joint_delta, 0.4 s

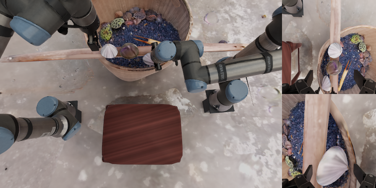R joints 2 -82 -114 -72 66 175, 226 -83 431, 41 5 -91, -91 -10 -41, 87. L joints -140 -77 -76 -108 100 221, 191 171 705, 24 0 -97, 97 0 24, 87. Camera -242 24 1282, 29 -2 -96, -8 -100 -1

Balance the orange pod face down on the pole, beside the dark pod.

R500500500500500500459 L500500500500500500501
